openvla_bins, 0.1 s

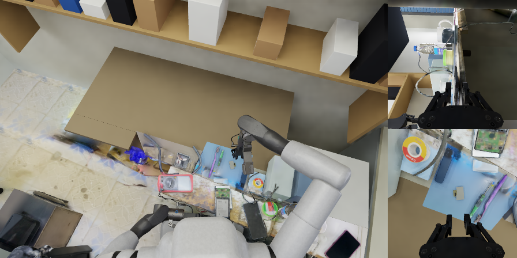R 215 132 1150, 1 51 86, -99 11 -5, 21. L 89 428 1165, 100 7 -4, 0 44 90, 20. Camera 1245, 0 -43 -90

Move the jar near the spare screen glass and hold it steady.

128 128 128 128 128 128 79 125 123 118 129 119 136 69
